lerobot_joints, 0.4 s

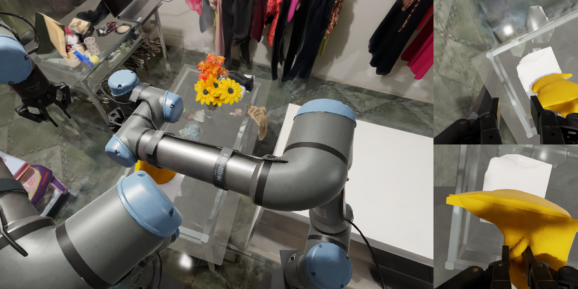R joints -24 -113 -76 -81 90 -17, 380 236 311, 0 -1 -100, 99 -13 0, 17. L joints -47 -75 -88 -107 90 -7, 357 457 503, -1 -1 -100, 76 -65 0, 36. Camera -95 -11 1031, 56 2 -83, 1 -100 -2
{"right_j1.pos": -23.5, "right_j2.pos": -112.6, "right_j3.pos": -76.4, "right_j4.pos": -81.3, "right_j5.pos": 90.4, "right_j6.pos": -17.0, "right_grip.pos": 19, "left_j1.pos": -46.9, "left_j2.pos": -75.2, "left_j3.pos": -87.9, "left_j4.pos": -107.1, "left_j5.pos": 90.2, "left_j6.pos": -7.5, "left_grip.pos": 41}

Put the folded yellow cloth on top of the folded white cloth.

{"right_j1.pos": -25.1, "right_j2.pos": -124.4, "right_j3.pos": -67.6, "right_j4.pos": -78.2, "right_j5.pos": 90.4, "right_j6.pos": -18.6, "right_grip.pos": 0, "left_j1.pos": -46.9, "left_j2.pos": -75.2, "left_j3.pos": -87.9, "left_j4.pos": -107.1, "left_j5.pos": 90.2, "left_j6.pos": -7.5, "left_grip.pos": 41}
